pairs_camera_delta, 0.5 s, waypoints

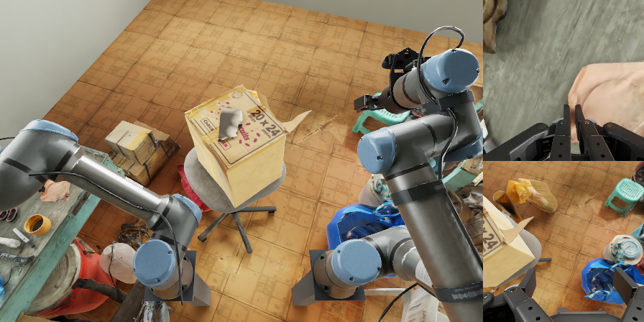R 370 -144 806, 1 4 100, 100 0 -1, 87. L -886 124 1282, 1 51 86, 100 -7 2, 7. Camera 1173, -2 -50 -86

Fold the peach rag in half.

L: position x=-26 y=+1 z=-2 grip=-7
